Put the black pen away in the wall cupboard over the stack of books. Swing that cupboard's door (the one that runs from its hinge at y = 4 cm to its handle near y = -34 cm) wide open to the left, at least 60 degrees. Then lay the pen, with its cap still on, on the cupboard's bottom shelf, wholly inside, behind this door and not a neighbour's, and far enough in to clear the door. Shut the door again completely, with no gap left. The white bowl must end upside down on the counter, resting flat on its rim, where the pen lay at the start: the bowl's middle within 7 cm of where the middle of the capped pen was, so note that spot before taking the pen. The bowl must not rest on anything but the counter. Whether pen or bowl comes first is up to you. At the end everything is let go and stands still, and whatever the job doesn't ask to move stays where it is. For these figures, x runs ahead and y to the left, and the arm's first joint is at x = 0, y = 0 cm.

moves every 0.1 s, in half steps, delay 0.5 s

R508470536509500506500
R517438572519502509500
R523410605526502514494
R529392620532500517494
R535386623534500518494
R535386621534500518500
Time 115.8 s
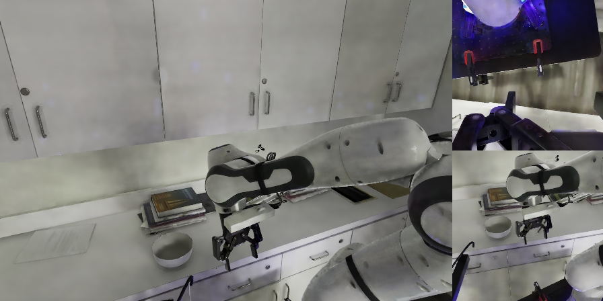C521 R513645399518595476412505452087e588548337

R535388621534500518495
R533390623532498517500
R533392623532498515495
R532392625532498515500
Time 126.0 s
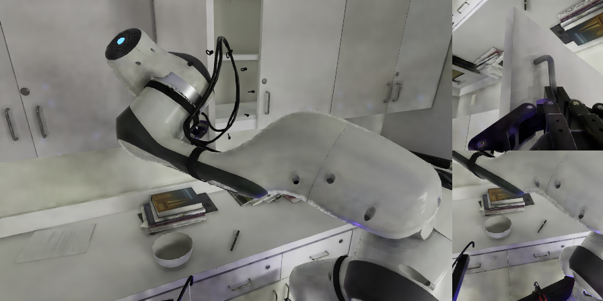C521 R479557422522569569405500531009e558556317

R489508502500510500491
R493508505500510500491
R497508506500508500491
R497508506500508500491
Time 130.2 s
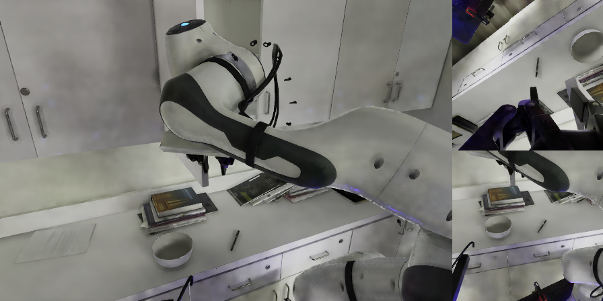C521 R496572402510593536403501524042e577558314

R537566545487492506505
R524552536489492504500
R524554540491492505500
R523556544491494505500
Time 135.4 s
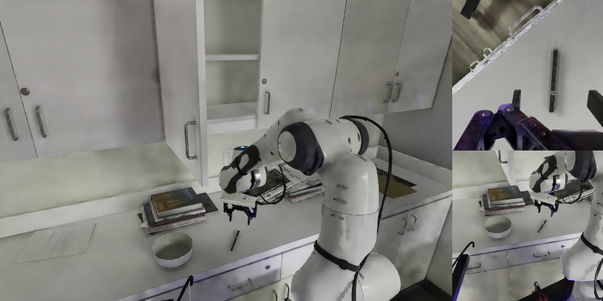C521 R516678491499600500404499529076e557550397

R492562523
R493556519
R493548515
R495540515
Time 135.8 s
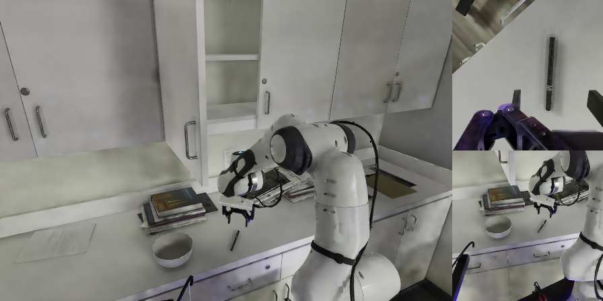C521 R514686497499600499404499529076e554555406

R496536513
R496536513
R496536512
R494536511
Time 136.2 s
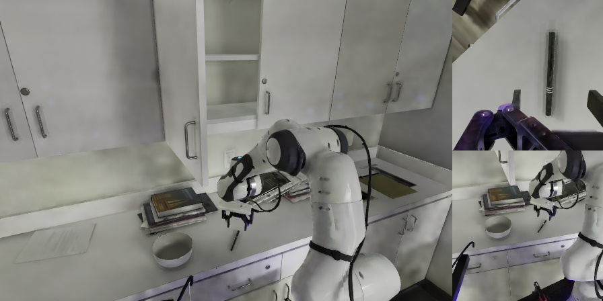C521 R514693499498600499405499530076e553559411

R494530509
R494526509
R496520510
R496518510
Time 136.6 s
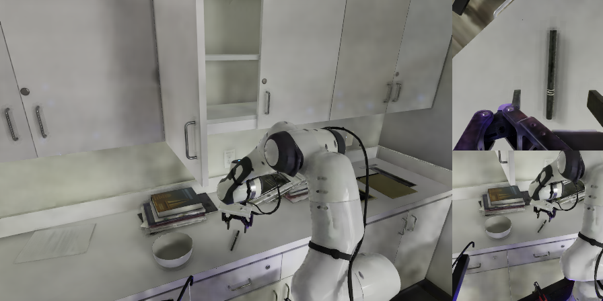C521 R514696500498600499405499530076e553560412

R497516508
R497516508
R495516505
R495512505
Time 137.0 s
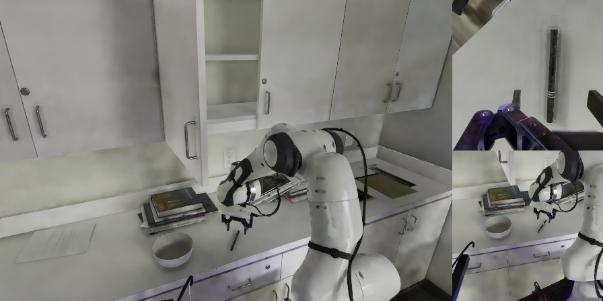C521 R514698500498600499405498530076e552562413

R497506504
hold
hold
hold
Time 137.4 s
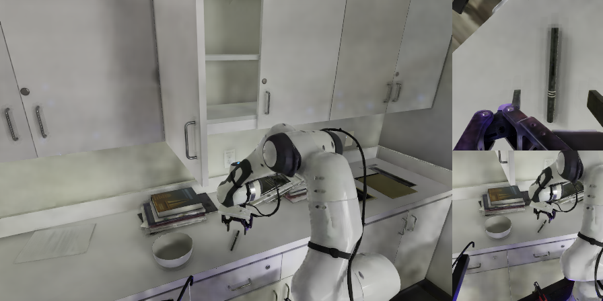C521 R513699501499600499404500530076e552562414

hold
R501498496
R501498496
R501498496
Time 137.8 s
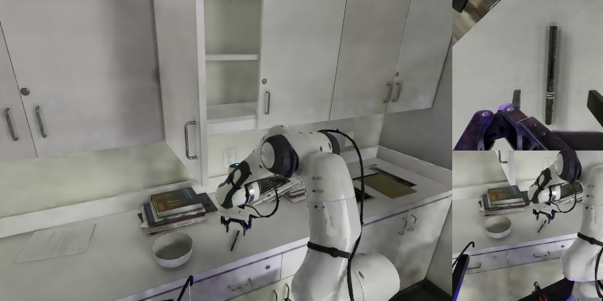C521 R513700501500600500404500529076e551563415

R501498496
R501498496
R501498496
R501498496
R501498496
R501498496
R501498496
R501498496
R501498496
R499504494500500500488
R497508491500500500488
R495510491500500500491
R495514493502500500486
R493516495502500500485
R495516495502500500485
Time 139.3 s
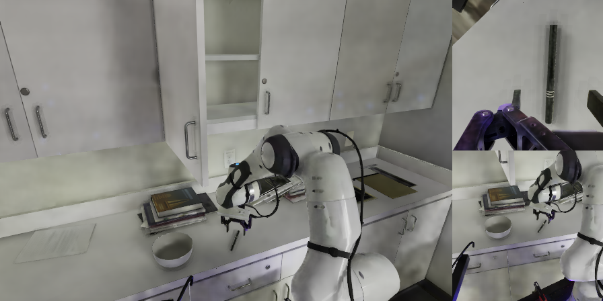C521 R513700501500600499404500529068e551563415

R494518497502500500478
R492520497502502500486
R492522499502502500488
R493524503
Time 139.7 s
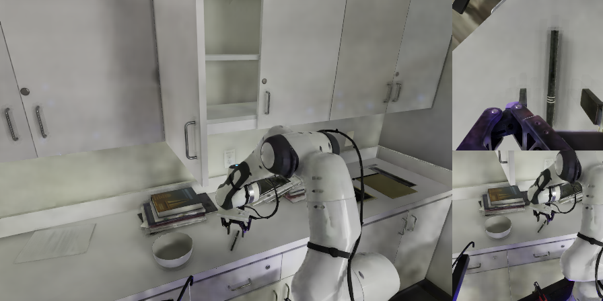C521 R513701500500600499404500529057e551563415

R495528505
R499528508
R498530510
R498530510
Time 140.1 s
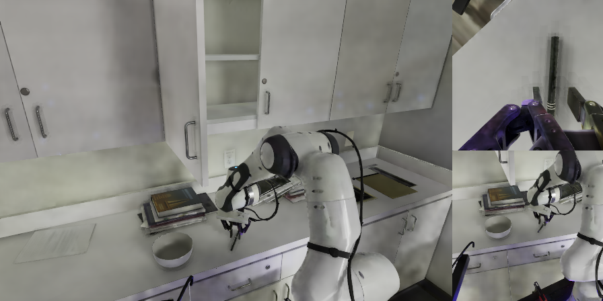C521 R512703498500600499404500529034e550563415

R498526512
R498526512
R500528512
R500524512
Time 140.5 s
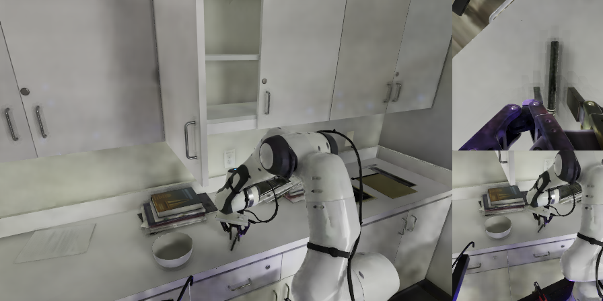C521 R512705497500600499404500529034e550564416

R498528512
R498530514
R498532514
R498534514
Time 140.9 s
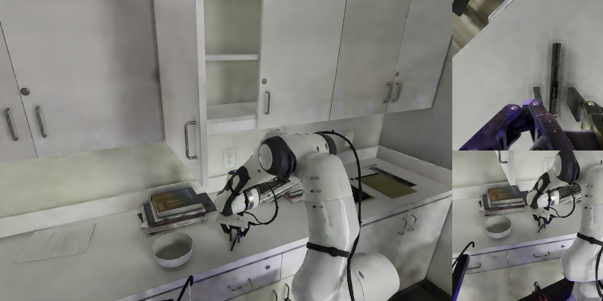C521 R512707497500600499404500529034e550565416

R498534512
R500500500
hold
hold
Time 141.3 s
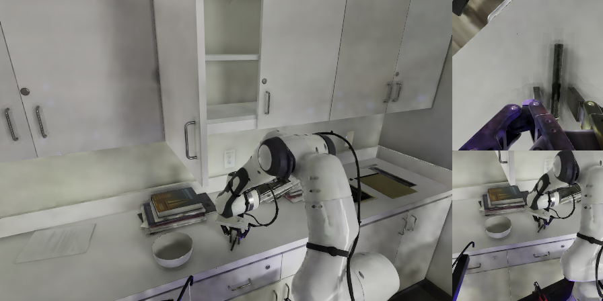C521 R512708497500600499404500529034e549566417

hold
hold
hold
hold
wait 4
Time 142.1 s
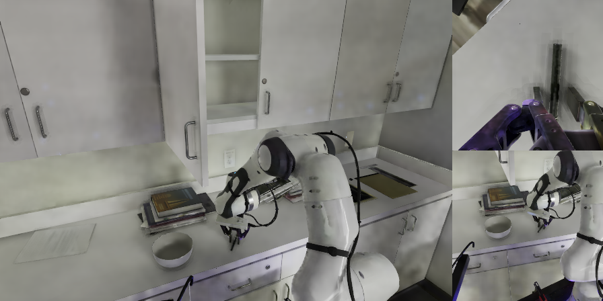C521 R511708497500600499404500530034e549566417

hold
R499498508
R500498514
R500498514500500500465
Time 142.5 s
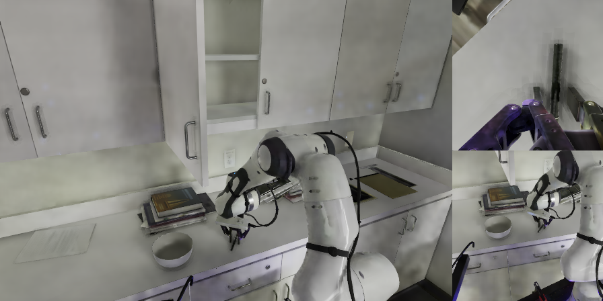C521 R512708497500600500405500530034e549565417

R498498512500500500465
R496498512500498502469
R496500510500498502479
R496500510500498502489
R496500510500498502490
R497500508500498500490
R497502508498498500490
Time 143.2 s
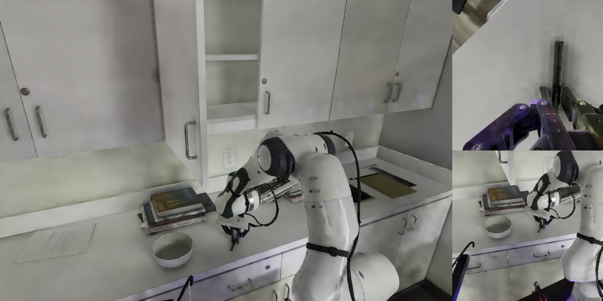C521 R512708498500600500405500530010e549565417

R497502504
R500504502
R500506500
R500506498
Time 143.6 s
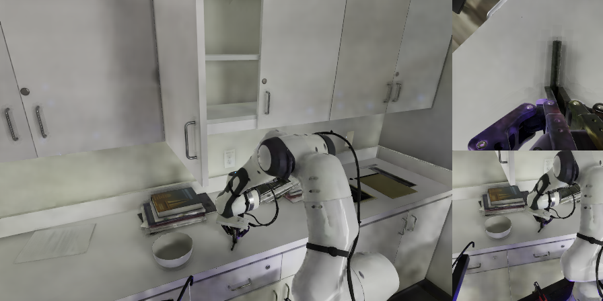C521 R512707498500600501405500530009e549565417

R500460498
R500412498500500500490
R503368505506496501490
R508338503512490500490
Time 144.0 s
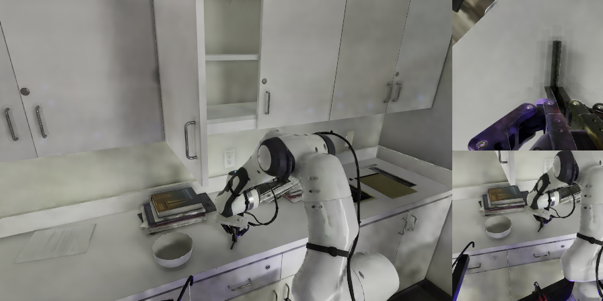C521 R512707499500600501404500530009e549565417

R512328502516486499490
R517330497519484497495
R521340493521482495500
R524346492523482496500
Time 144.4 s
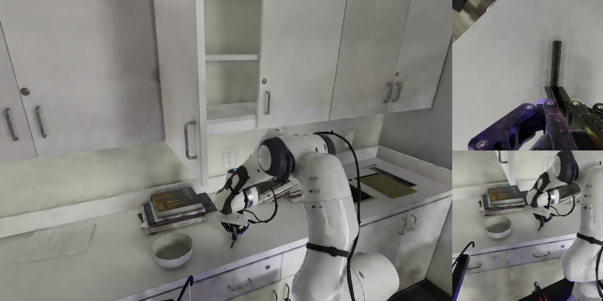C521 R511701501501600501404500529009e550563414

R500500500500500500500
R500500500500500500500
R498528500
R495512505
